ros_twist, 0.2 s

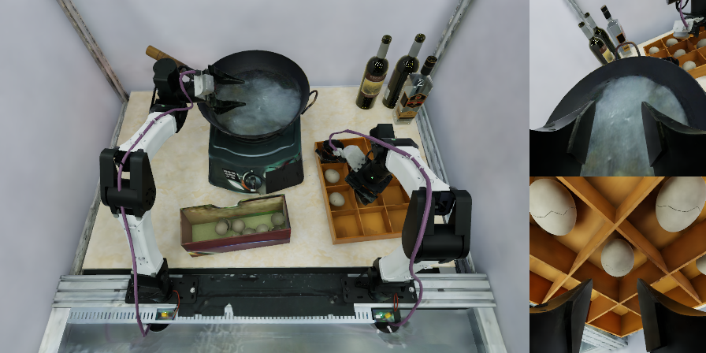R 270 -306 63, 12 15 -98, 74 -67 -1, 53. L 484 70 285, 5 -100 2, -88 -5 -46, 57. Camera -154 -25 959, 48 3 -88, 0 -100 -4

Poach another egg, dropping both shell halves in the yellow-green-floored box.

right_twist: {linear: {x: 0.000, y: -0.002, z: -0.033}, angular: {x: 0.01, y: 0.01, z: 0.02}}
right_gripper: {position: 0.053}
left_twist: {linear: {x: 0.000, y: 0.000, z: 0.000}, angular: {x: 0.00, y: 0.00, z: 0.00}}
left_gripper: {position: 0.058}
